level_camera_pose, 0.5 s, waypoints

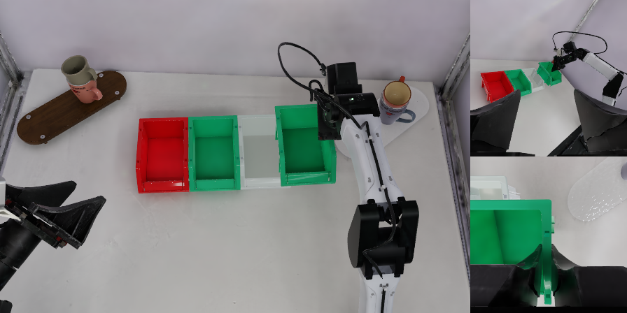R 207 1042 678, -4 85 52, 100 2 5, 10. L -249 783 395, 55 -14 82, 70 -47 -54, 83. Camera 1196, 0 86 51, 100 0 0
R552761420496585552600502505010 L438696349555486582570453446083

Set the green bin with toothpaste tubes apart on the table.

R515761383491584554599504511000
